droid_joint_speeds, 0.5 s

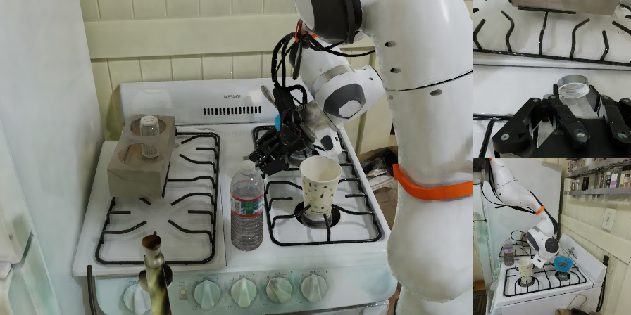R joints 29 27 -33 -129 84 115 32, 532 132 64, 14 77 -62, 99 -16 2, 44. Camera -389 393 759, 80 -20 -57, -24 -97 0

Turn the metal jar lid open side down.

[-0.01, 0.02, 0.01, 0.00, 0.01, 0.00, 0.00, 0.95]
